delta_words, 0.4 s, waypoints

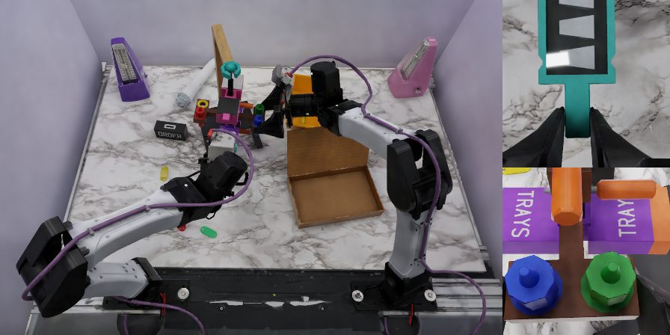R 33 766 595, -97 22 10, 11 3 99, 70. L -66 810 440, 7 59 80, 99 2 -10, 14. Camera 936, 1 87 50, 100 -1 0

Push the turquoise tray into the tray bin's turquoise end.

R left 1 near 1 tipaway 0 close 13 L right 4 up 5 away 8 tipaway 1 tipright 1 close 13
